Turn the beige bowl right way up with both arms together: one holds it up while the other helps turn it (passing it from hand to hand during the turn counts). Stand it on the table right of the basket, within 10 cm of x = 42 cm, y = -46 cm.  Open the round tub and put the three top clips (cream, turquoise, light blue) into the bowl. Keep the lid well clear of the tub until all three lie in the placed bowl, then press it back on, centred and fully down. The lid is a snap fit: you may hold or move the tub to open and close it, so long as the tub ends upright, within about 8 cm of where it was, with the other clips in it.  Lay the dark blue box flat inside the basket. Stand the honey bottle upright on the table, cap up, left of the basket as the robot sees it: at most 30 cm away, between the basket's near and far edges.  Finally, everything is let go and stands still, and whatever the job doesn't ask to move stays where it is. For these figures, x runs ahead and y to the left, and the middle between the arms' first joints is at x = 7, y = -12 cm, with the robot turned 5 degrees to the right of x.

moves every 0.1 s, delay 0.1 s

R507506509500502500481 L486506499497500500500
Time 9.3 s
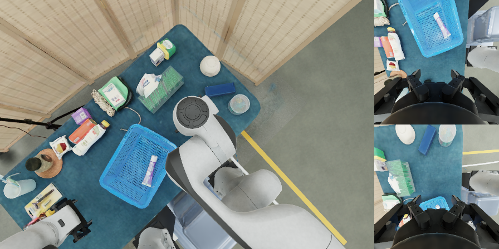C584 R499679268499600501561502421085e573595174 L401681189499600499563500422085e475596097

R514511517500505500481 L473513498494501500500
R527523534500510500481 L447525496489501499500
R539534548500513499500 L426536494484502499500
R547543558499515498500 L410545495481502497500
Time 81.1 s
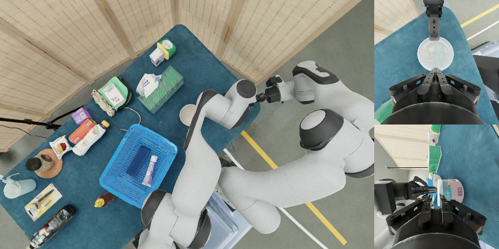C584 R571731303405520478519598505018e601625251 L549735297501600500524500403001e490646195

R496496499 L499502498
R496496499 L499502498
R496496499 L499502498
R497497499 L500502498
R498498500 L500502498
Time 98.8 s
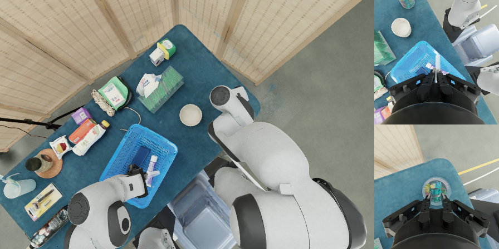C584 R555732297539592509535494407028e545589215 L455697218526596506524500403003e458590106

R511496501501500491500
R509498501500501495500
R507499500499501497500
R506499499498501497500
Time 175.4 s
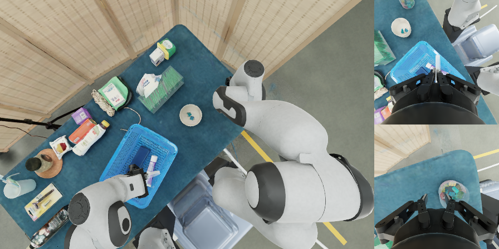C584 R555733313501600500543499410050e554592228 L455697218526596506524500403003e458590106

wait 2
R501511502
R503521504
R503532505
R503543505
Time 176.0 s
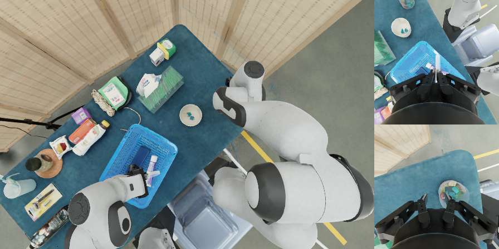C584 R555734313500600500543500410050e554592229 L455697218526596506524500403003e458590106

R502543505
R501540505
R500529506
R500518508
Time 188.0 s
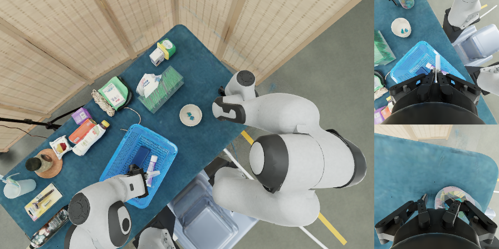C584 R554751311501600499579499439050e559598242 L455697218526596506524500403003e458590106

R495502490500485501500
R495502489500485501500
R495502488500485501500
R495501488501485501500
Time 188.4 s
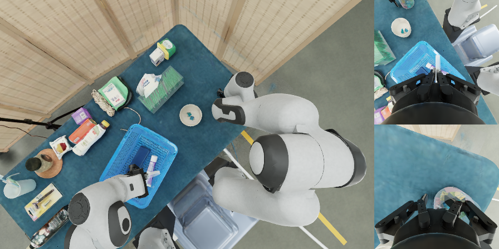C584 R553751309501600499587499451050e559598242 L455697218526596506524500403003e458590106

R496501488501487502500
R497502489501489502500
R499501490501492501500
R500501492500495501500
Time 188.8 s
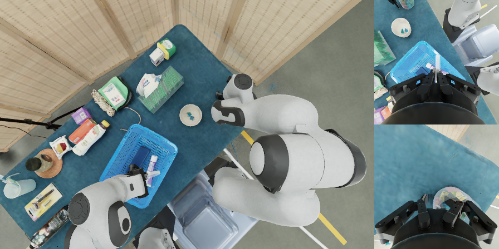C584 R551752308501600499592499462050e559598242 L455697218526596506524500403003e458590106

R500500493500497501500
R500501493500497501500
R500501493
R500501493
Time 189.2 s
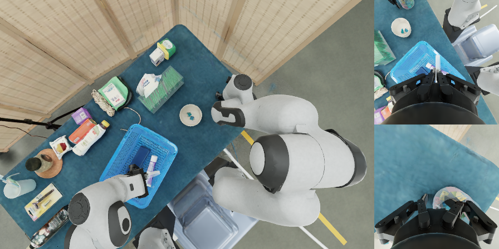C584 R551752308501600499593499463050e559598242 L455697218526596506524500403003e458590106

R500500500500500500500
R500500500
hold
hold
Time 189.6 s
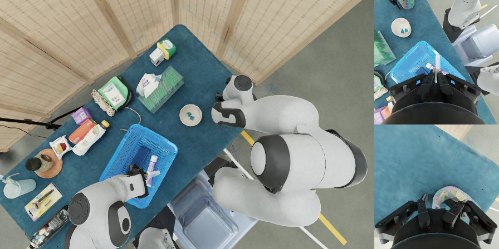C584 R551752307501600499593499464050e559598242 L455697218526596506524500403003e458590106

hold
hold
hold
hold
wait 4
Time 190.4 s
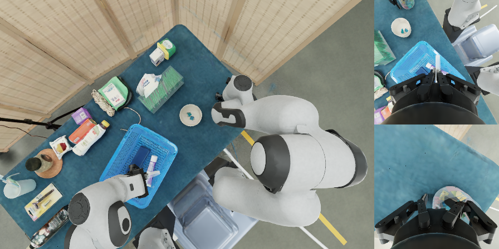C584 R551752307501600499593499463050e559598242 L455697218526596506524500403003e458590106

R500492501500499500500
R500485501
R500473501
R501462501500499501500
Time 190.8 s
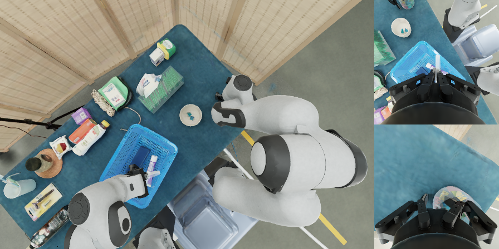C584 R551752307501600500593499463050e559597241 L455697218526596506524500403003e458590106

R502449499
R503440498
R508446488
R511456479
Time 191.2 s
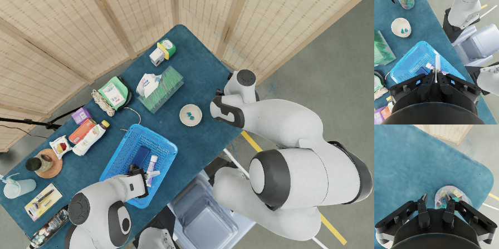C584 R551740309500600500593500463050e556593232 L455697218526596506524500403003e458590106

R514472468
R516485460
R512492466
R508493476
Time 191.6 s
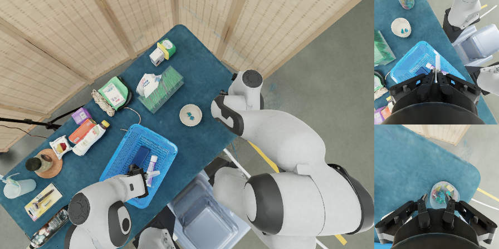C584 R554735302501600499593499463050e552590223 L455697218526596506524500403003e458590106

R505492486
R503492493
R502491495
R502492495
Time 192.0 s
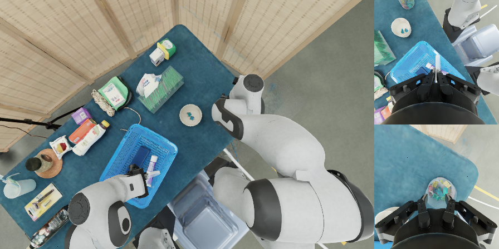C584 R555735300501600499593499463050e551589220 L455697218526596506524500403003e458590106

R502492495
R502494495
R501496496
R500498497
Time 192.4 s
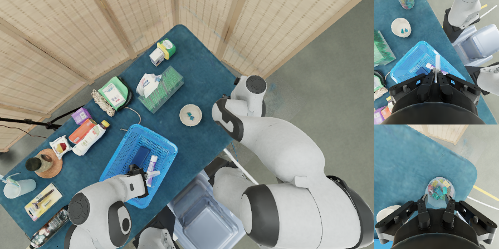C584 R556733299500600500593500464050e550589218 L455697218526596506524500403003e458590106

hold
hold
R499502501
R499502501
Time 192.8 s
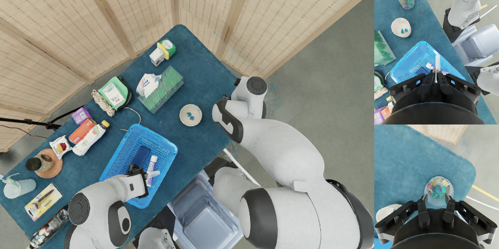C584 R556732299500600500593500464050e550589216 L455697218526596506524500403003e458590106

R499501502
R499501502
R499501502
R499501502
R499501502
R499501502
R499501502
R499501502
R499502502
R499502501
R499502501
R499502501
R499502501
hold
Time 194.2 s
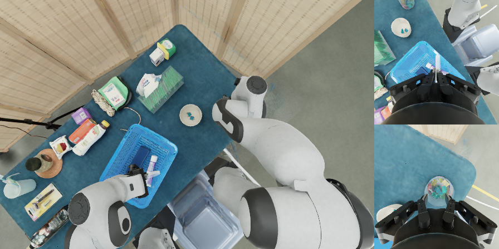C584 R556732299500600500593500464050e550589217 L455697218526596506524500403003e458590106

hold
hold
hold
hold
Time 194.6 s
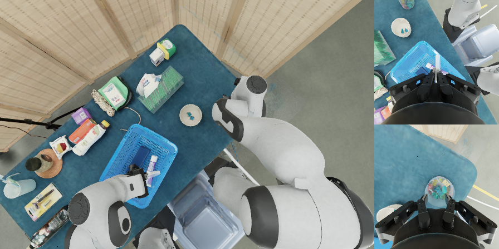C584 R556733299500600499593500464050e550589217 L455697218526596506524500403003e458590106

hold
R502499501502499496470
R503499502504497493470
R504498503506495490471
R505498503507495488486
